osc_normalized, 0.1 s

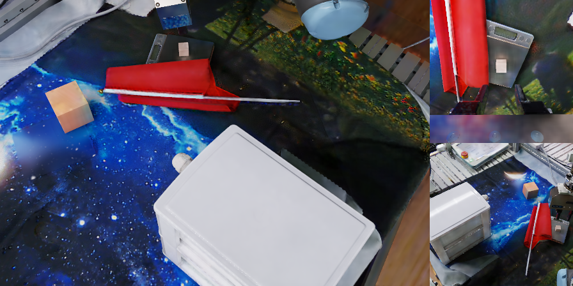R 298 -89 107, -12 13 -98, -74 -68 0, 35. Camera 775 327 754, -41 -28 -87, -61 79 4

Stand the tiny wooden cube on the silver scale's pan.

done
